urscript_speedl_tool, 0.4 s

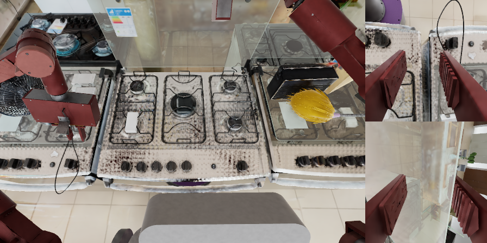R 114 365 677, -1 60 80, 0 -80 60, 39. L -339 535 223, -14 94 -31, -99 -14 3, 31. Camera 756, 0 89 46, 100 0 0

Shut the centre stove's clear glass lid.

speedl(in_tool([0.003, -0.133, -0.171, 0.09, 0.00, -0.01]), a=5) # right
rq_move(189) # right
speedl(in_tool([0.000, 0.000, 0.000, 0.00, 0.00, 0.00]), a=5) # left
rq_move(168) # left
